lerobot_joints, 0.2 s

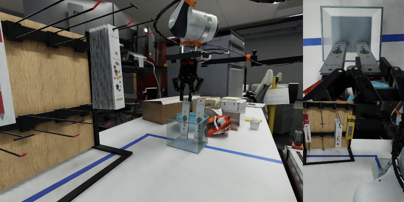R joints -15 3 -17 -134 13 132 52, 425 -232 185, 1 17 -98, 100 -6 0, 33. Camera 191 398 267, 54 -83 -13, -84 -54 -2
{"j1.pos": -15.4, "j2.pos": 2.7, "j3.pos": -16.8, "j4.pos": -134.4, "j5.pos": 12.9, "j6.pos": 131.8, "j7.pos": 52.2, "grip.pos": 38}

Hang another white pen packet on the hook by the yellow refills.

{"j1.pos": -15.3, "j2.pos": 1.9, "j3.pos": -16.8, "j4.pos": -134.5, "j5.pos": 12.4, "j6.pos": 131.1, "j7.pos": 52.7, "grip.pos": 0}
